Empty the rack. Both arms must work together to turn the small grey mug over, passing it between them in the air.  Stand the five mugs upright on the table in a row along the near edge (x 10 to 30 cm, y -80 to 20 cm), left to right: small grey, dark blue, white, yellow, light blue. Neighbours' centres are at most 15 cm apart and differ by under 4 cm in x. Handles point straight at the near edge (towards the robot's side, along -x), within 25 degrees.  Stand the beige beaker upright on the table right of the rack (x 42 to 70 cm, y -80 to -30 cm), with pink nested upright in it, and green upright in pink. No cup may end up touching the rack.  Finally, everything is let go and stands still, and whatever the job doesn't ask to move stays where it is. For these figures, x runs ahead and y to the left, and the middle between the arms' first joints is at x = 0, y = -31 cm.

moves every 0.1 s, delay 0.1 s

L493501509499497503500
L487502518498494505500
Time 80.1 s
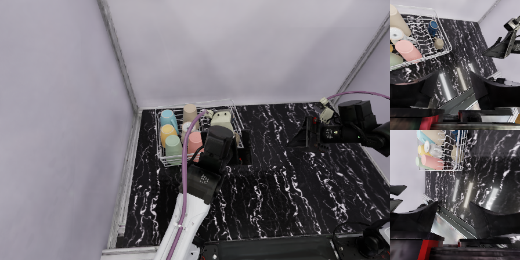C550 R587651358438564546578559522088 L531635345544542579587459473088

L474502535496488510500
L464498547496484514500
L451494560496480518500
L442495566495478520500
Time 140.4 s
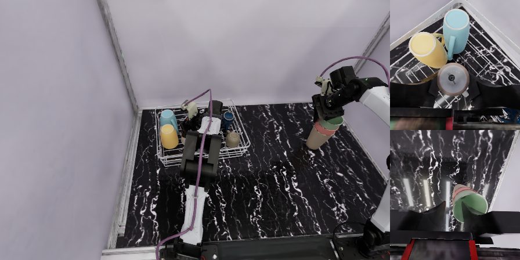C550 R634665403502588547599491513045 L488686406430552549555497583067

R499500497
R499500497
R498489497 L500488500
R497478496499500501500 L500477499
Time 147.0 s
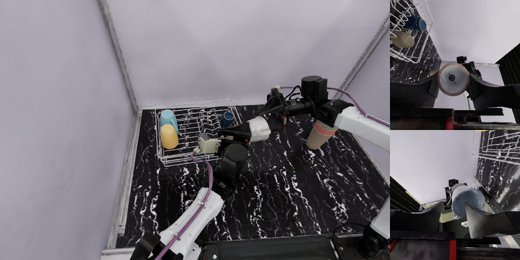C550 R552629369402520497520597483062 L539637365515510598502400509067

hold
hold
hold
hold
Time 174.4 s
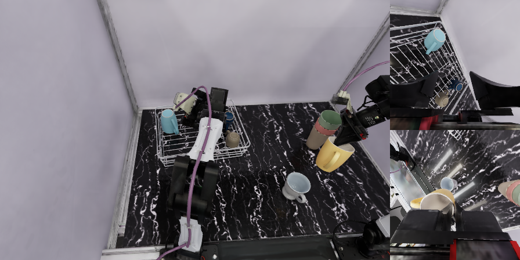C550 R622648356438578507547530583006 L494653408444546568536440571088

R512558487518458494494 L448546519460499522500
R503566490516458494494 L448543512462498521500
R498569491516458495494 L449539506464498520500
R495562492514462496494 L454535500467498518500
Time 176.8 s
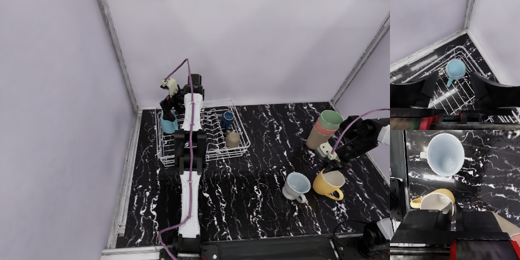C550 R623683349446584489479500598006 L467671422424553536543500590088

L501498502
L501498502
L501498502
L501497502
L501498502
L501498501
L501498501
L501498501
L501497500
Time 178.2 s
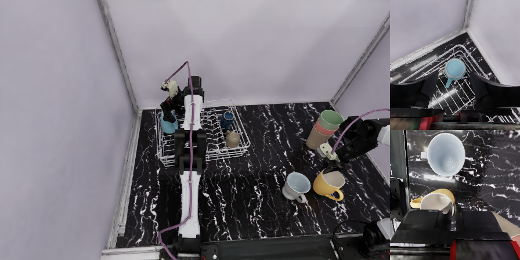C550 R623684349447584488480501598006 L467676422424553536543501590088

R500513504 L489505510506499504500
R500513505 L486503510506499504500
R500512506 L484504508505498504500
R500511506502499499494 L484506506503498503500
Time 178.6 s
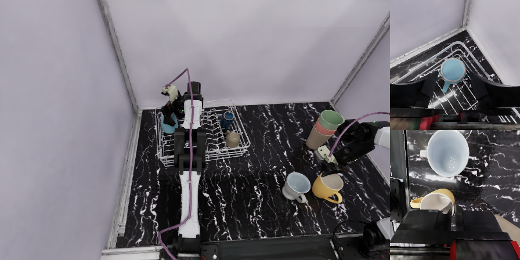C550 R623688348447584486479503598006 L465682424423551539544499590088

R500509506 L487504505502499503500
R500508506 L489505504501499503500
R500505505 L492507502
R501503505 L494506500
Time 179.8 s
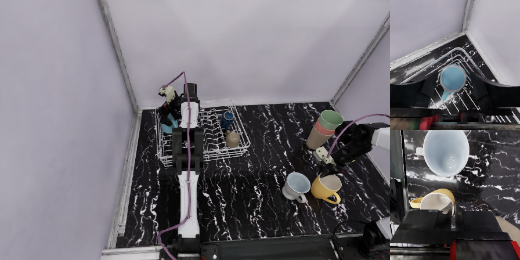C550 R623689348447583486479503598006 L462682426422548540544497590088

R501503503 L500505499
R501503503 L500505500
R501503503 L501505500
R501503503 L501505500
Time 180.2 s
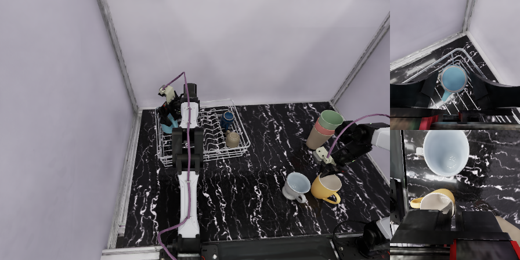C550 R623689348447583486479503598006 L462683426421548539543497590088

R501503502 L501502500
R501503503
R501503502
R501503503
R501503503
R501503502
R501503503
R501503502
R501503502
R501503503502500499540 L501499500500500500460
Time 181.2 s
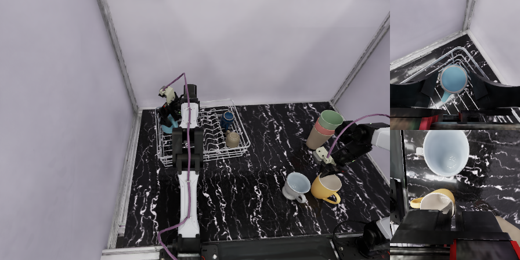C550 R623689348447583486479503598006 L462684426421548539543498590088

R501503503502500499540 L500498500500500500460
R501502502501500499536 L501498500500500500460
L500499500500500500460
R502498499 L500499500500500499460
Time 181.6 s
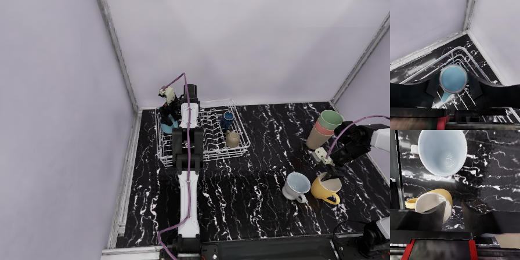C550 R623691349447584488479500598045 L462684426421548539543498590074

R501498499 L501499500500500500460
R501498498
R500490499 L500488500
R500482499 L500477500
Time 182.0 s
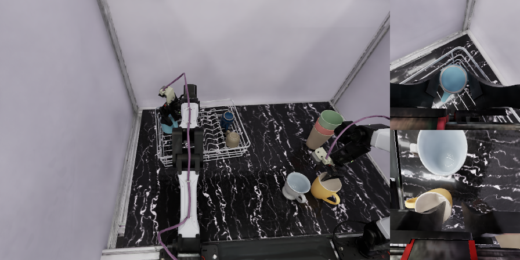C550 R623691349447584488479500598045 L462684426421548538543498590074

R500469499 L500456500
R501459500 L499436503
R498449499501501501500 L503414504508507497490
R495442498501502502500 L507404500512515494490
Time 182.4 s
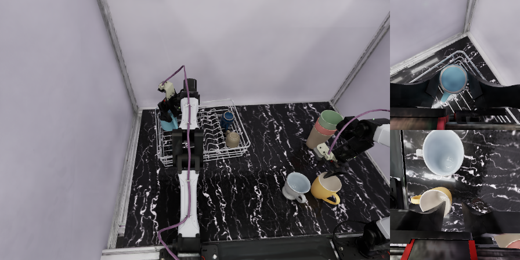C550 R623683351448584488479501598045 L462671427421548539543498590074

R480448503504508509500 L521409495514524490490
R466457507506514516500 L533400494519531487490
R455465512507519523500 L547395501527534484490
R449465521509521527500 L558395511532537481490
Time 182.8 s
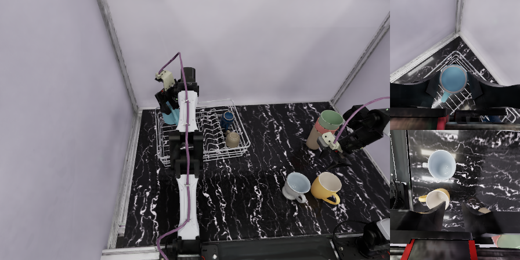C550 R617670352441581496487495599045 L468657422438556554561491579074

R449463529509522530500 L567408515533538478490
R450460534510521532500 L573423515530539477490
R452455537510521534500 L578435511527539475490
R453450538511520535500 L580436508526539473490
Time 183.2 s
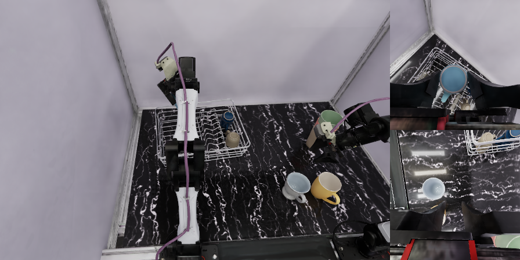C550 R605664359426566515510488599045 L483643423469555578576465555074

R455443539513518535500 L584431503526540470490
R458438539514517536500 L587424499526539467490
R461435538514516536500 L590421492524539465490
R465434537515516537500 L591420486522539464490
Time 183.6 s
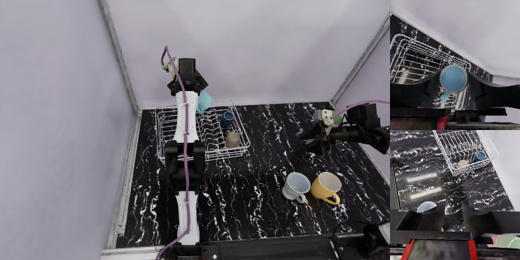C550 R594655368416543534532488594045 L501640424507553584575441531074

R469432535515516537500 L591425479516539463490
R473430534516517537500 L590430472511539463490
R478430533516517536500 L586437465504537464490
R481433531516516536500 L584443462498536465490
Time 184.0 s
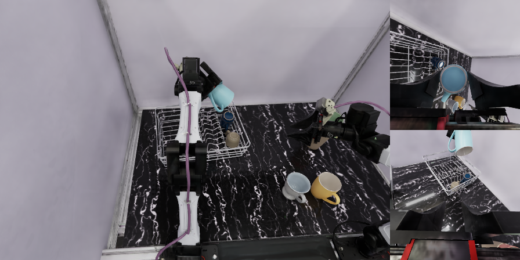C550 R584644375413515547547494588045 L522635419544546577559420514074

R487441528515515534500 L577452461492533468490
R492447523514514533500 L570467459485530470490
R494450519513513529500 L558481459481526475490
R495452516513511525500 L548487460479522479490
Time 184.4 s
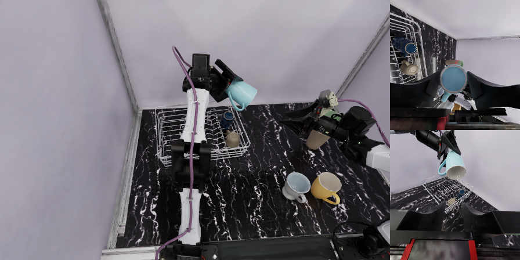C550 R579637382418494557557501582045 L539629412567541562543410512074

R494458515512508519500 L538484466482519482490
R493464516510506514500 L532478470487516484490
R496468513509505510500 L524474476493513487490
R499466509510504508500 L518472480498511489490
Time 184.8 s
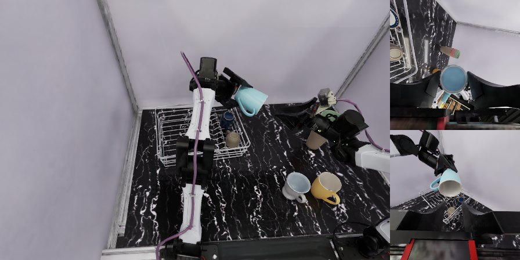C550 R576634386423483561561506579045 L548633406577545546535411528074

R503464503510504508500 L514471484502510490490
R504465502510503507500 L511471487504509490490
R504467501510503507500 L511472488504509490490
R503467501510502506500 L511473488504509491490
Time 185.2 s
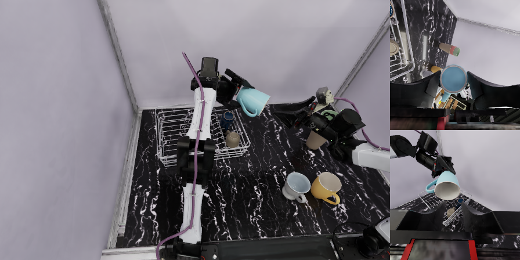C550 R575633388424482562562507578045 L549633405578545543534411532074

R503470500509502506500 L510473489505508491490
R502476499507501505500 L509477491505508493490
R502485499505501503500 L507484492504506494490
R501493498 L505488493503505496490
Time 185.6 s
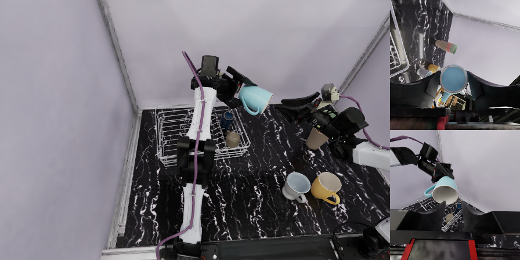C550 R575627388426474562563504577045 L551629403582540540531409528074

R501497498 L503493496502503498490
R500499498 L501497497
hold
hold
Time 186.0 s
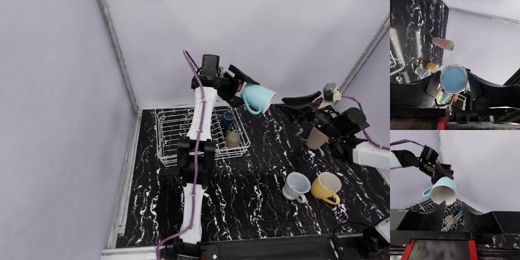C550 R575625388426472562563504577045 L552627402585537538529408526074

hold
R497501504499501499517
R493502510499502499517
R486503517499502499513
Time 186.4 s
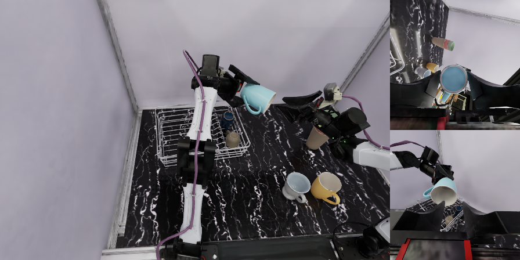C550 R575624388427471562563503577055 L552627402585537538529408526074

R481506523
R480515526497502498500
R481521526496502497500
R485520521496502497500
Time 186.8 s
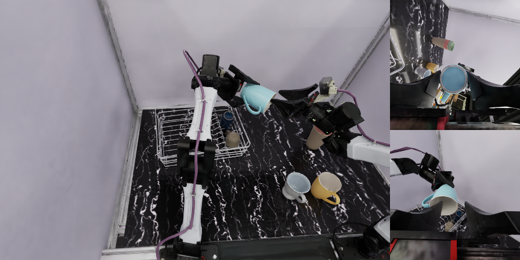C550 R570621392427468561563503577062 L552627402585537538529408526074

R488516518497502497500
R492515513497502497500
R495516511497502496500
R497518509497501496500
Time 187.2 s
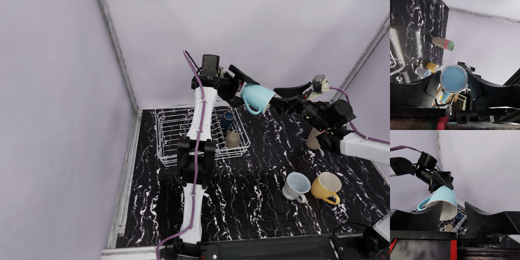C550 R567620395428468562564504577062 L552627402585537538529408525074

R497519509496501496500
R497519508496501496500
R497519509496501496500
R497518508497501496500
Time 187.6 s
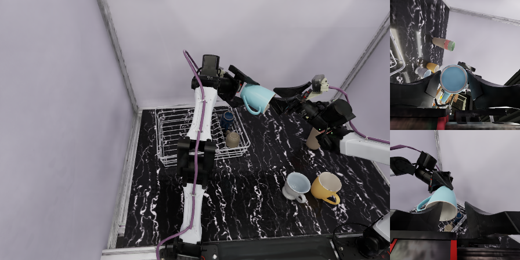C550 R567621395428469562565504576062 L552627402585538538529408526074

R498513505498500497500
R500506502 L499498499
L500498499
R500496498 L500498499
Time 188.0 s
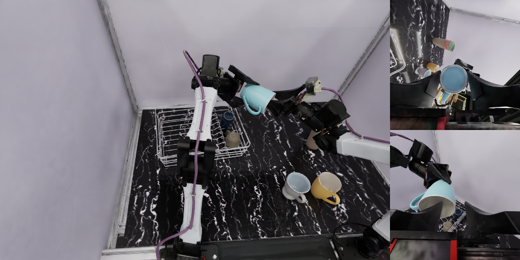C550 R566626397427474564565504576062 L552627402584538538529408526074

R500496498 L500498499
R500496498
R500496498
R499496498
R499496498
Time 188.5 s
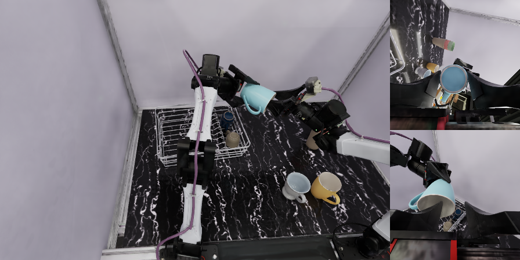C550 R566626397427474564565504576062 L552626402584537538529408525074

R500496498 L500502501
R500496498 L500502501
R500496498 L500502501
R500496499 L500502501
R501496499 L500502501
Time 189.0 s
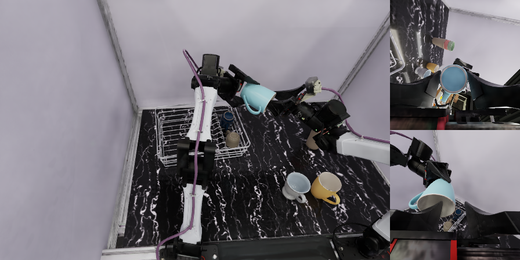C550 R566626397427474563565504576062 L552626402584537538529408525074

R500496499 L500502501
R500497499 L500502501
R500497499 L500502501
R501497500 L500502501
R501498500 L500502501
hold
L500502501
hold
R500499499500500500460
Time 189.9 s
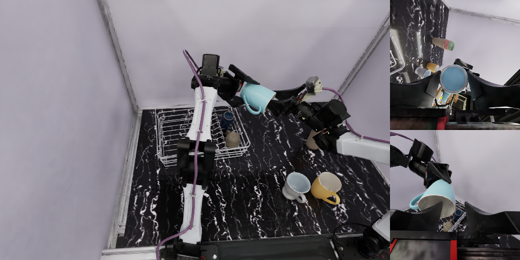C550 R566626397427473563565503576062 L552626402584537538529408525074

R500499499500500500460
R500499499500500500460
R500499500500501501475
R500500500500500500480
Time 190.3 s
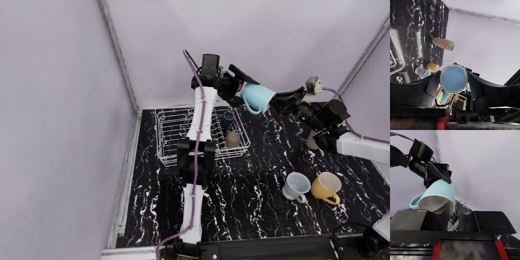C550 R566626397427473563565503576008 L552626402584537538529408525074

R500500500500500500492
R502500501500501500493
R501500500500501500493
R501500500500501500493
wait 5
L500501500499500500515
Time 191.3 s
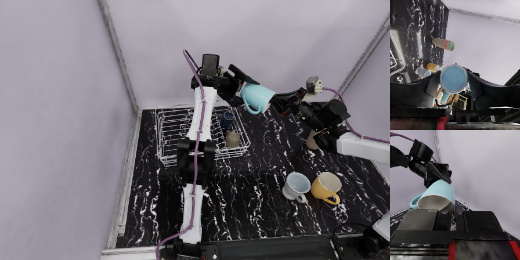C550 R566626397427473563564504576007 L552626402584537539529408525074

L500501500499500500515
L500502500499500500514
R501499500500500501494
R500497499501500502494 L500502500
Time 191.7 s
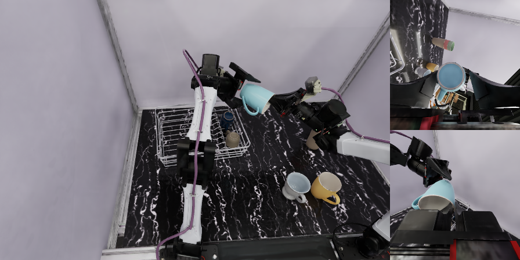C550 R566626397427474563565503576006 L552626402585537538529408525088

R500497499501500502494 L500502500
R500497499 L500502500
R510499493500500500494 L491500508499500500500
R519500487 L483498515498499499500
R530506488497498490494 L481508518505503503500
R536514493494496479494 L480522518512506508500
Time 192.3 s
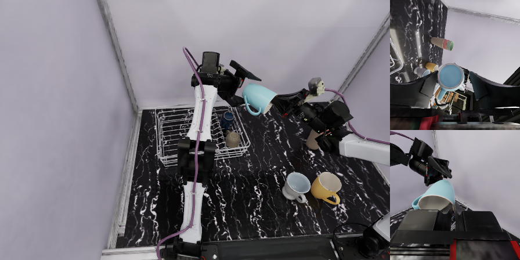C550 R569625395428473565566503575006 L552623403585536538528407524088

R549525495490493468494 L482541514520510516500
R560533492488492461494 L488554511525513521500
R568535485487489457494 L492561509529516524500
R571534478486487457494 L492562510532517526500
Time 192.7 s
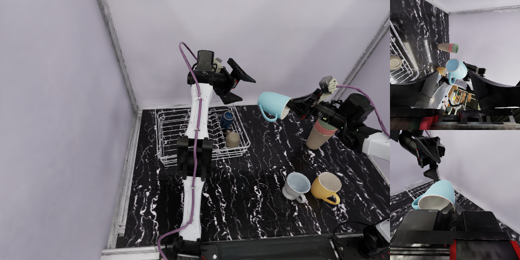C550 R591633396426504568567490574006 L547629407585537538541409497088

R573537470485484457494 L490566514533517528500
R574544463483482458494 L490571517533517529500
R575550457480481460494 L491573518532517530500
R575553454478480463494 L492573517532518530500
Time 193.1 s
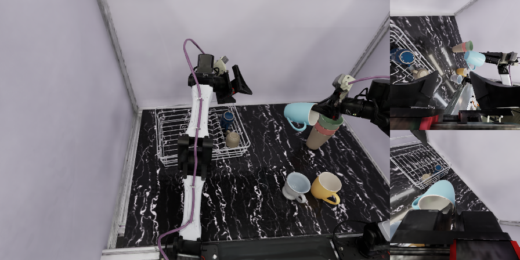C550 R614638393433537565559473576006 L545638410583541538554424464088

R572558453476479466494 L491569519533519530500
R571562452474479468494 L489565522534519530500
R562567443471479469494 L488563525535520531500
R554567435470479471494 L488563525534520531500
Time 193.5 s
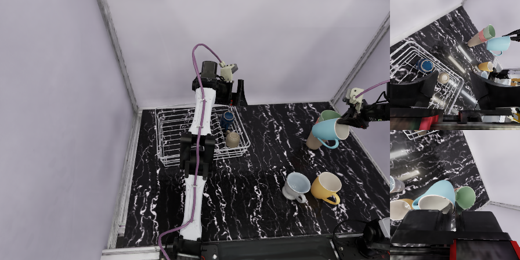C550 R644654384451573548537468587006 L544653414579549538559459430088

R538566426469479475494 L488562525533520531500
R527567420468480478494 L488562524531520530500
R518563419468483482494 L488557522528518528500
R513550421470486485494 L489553521525516526500
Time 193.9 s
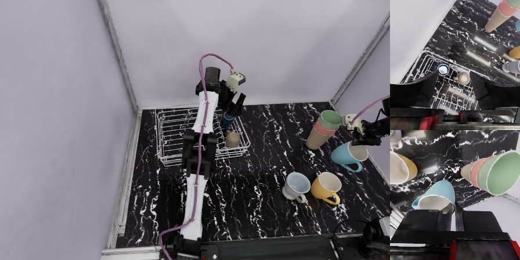C550 R656673367470593521515483597006 L543664419574555539549497413088

R507536440478490491494 L490547518520513522500
R502532455483492495494 L491542516516511519500
R497524468487495500494 L492536511510507515500
R494516477489497503494 L493532506504503511500
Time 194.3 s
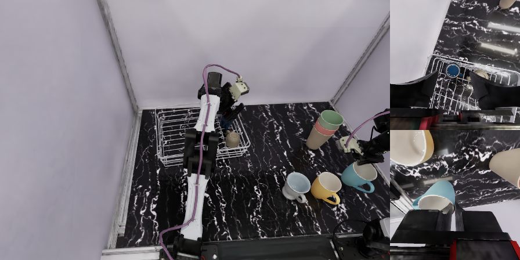C550 R660682356482598508507493599006 L542669424570558542537521409088

R492507481491498505494 L494529502500501508500
R490505482491498505494 L495527500498500506500
R489505479490498506494 L495527499497499506500
R489505478489498506494 L495528499496499505500
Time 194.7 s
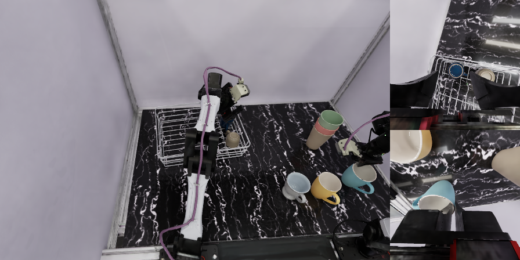C550 R661683357483598510507491599006 L541670424569558543534526410088

R489505478489499506494 L496525498496499504500
R490505478489499506494 L497518499497499503500
R491505481490499505494 L498509499
R493504484492500504494
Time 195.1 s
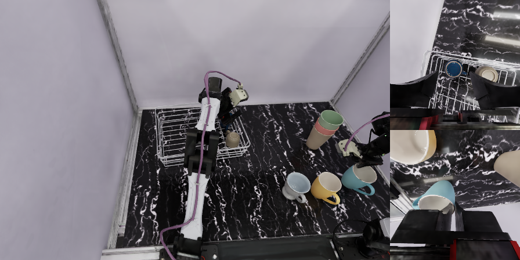C550 R659683355480598506505495600006 L540678424566563541534523409088

R495504489494500503494 L501495500
R497504493496500502494 L501495500
R499503496 L501495500
R500502498 L501495500
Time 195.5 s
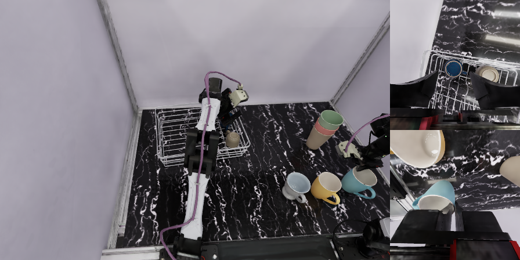C550 R658684352478598502505500600006 L540678424566563541534523409088

L501495500
L501495500
L501495500
L501495500
L500496500
L500496500
L500496500
L500496500
L500496500
L500496500
L500496500
R501502501500501499494 L501498501500499501494
R501505501500502499494 L501501502499497503494
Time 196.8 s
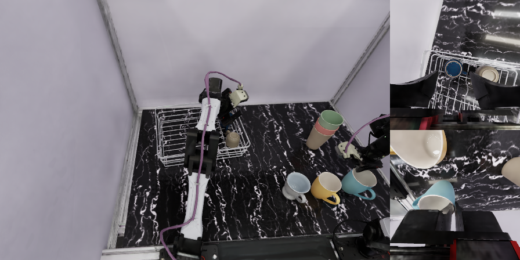C550 R658684351478597500505501600006 L540678424566563541534523409087

R501510501499503499494 L502508505499495505500
R501513503499504499494 L503515509498494507500
R502514504499505499494 L504525510497494506500
R502514504499506499494 L503534512496494505500
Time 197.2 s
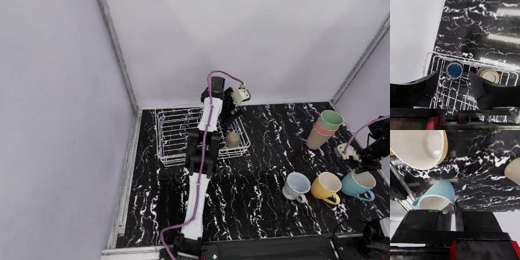C550 R658686351477597500506502600006 L542676425564563544535527410083

R502513504499506499494 L501542509494495504500
R502511504499505499494 L500541510495495504500
R502510504500505499494 L500532510497496503500
R502509503500504499494 L501524510499497502500
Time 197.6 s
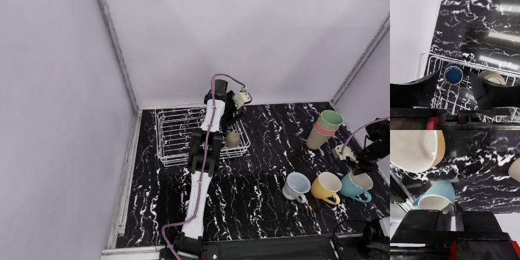C550 R658690351477597499509503600006 L543685427560567543536524410083

R502508503500504499494 L501516509
R501508503500503499494 L500513508
R501508502499503499494 L499514506
R501508502 L499515505498497501500
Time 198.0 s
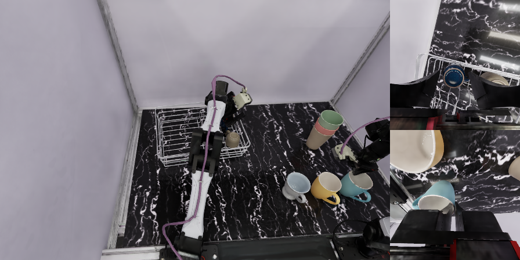C550 R658690351477597500510503599006 L544685428561567544536526410083

R501508502 L499515504498498501500
R501508502 L499515504498498502500
R501508500 L498515503498498502500
R501508500 L499511501
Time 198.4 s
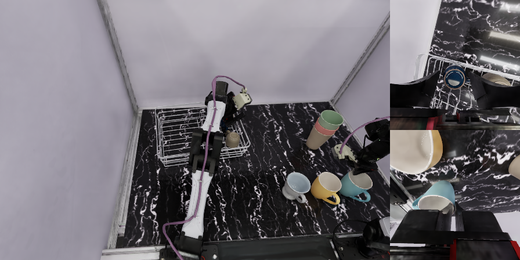C550 R658690351478598500512503599006 L544688429559567544537525411083

R501507500 L499504500
R501507500
R501508500 L500498500
R501508500 L500498500
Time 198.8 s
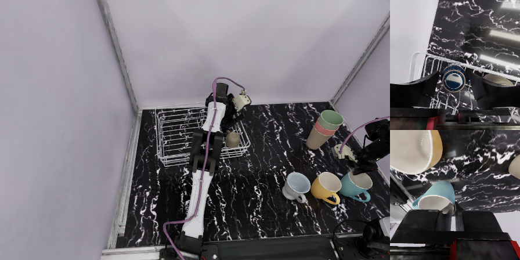C550 R658690351478598500512503599006 L543689429558568544538525411083

R501507500 L500498500
R501507500 L500498500
R501507500
R501507500
R501507500
R501508500
R501508500499500500540 L500500499499500500460
